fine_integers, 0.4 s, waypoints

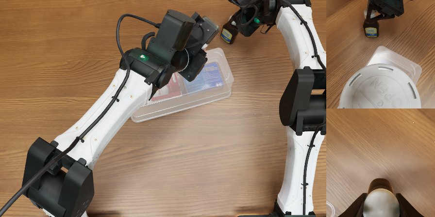R 579 -187 100, 40 40 -83, 71 -71 -1, 30. L 410 -56 222, 48 -52 -71, -72 -69 2, 27. Camera 28 37 923, 33 -1 -94, -3 -100 0
57947,-18719,9968,-25875,-10643,-7964,2991,41017,-5582,22218,24370,-10269,9972,2686

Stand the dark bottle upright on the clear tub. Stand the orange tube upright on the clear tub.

57960,-18724,9968,-25876,-10639,-7963,1576,41479,-5963,19485,24848,-10181,9904,1283
